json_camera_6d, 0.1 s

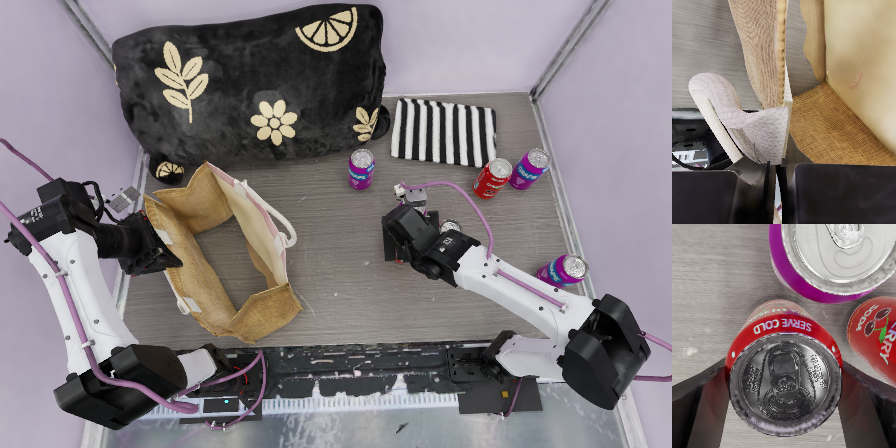R 165 45 867, -2 -24 97, 99 -12 -1, 66. L -316 73 728, 33 11 94, 82 -52 -22, 3. Camera 910, -2 -37 -93
{"right": {"position": [0.165, 0.045, 0.867], "rotation": [-0.114, -0.964, -0.241, 0.993, -0.115, -0.008], "gripper": 0.066}, "left": {"position": [-0.316, 0.073, 0.728], "rotation": [-0.467, -0.846, 0.259, 0.823, -0.522, -0.224], "gripper": 0.003}}

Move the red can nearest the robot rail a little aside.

{"right": {"position": [0.160, 0.035, 0.849], "rotation": [-0.098, -0.960, -0.261, 0.994, -0.106, 0.016], "gripper": 0.050}, "left": {"position": [-0.321, 0.070, 0.729], "rotation": [-0.464, -0.853, 0.237, 0.830, -0.513, -0.219], "gripper": 0.000}}
